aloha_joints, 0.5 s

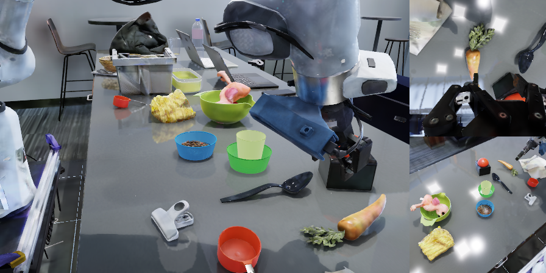R joints -35 33 -6 -84 34 120 -71, 627 -402 157, 36 23 -90, -28 95 14, 60. Camera 265 -880 435, 25 89 -38, 96 -26 1
[-0.607, 0.568, -0.111, -1.461, 0.596, 2.093, -1.244, 0.71]

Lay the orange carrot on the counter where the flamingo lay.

[-0.613, 0.576, -0.105, -1.453, 0.594, 2.095, -1.241, 0.71]
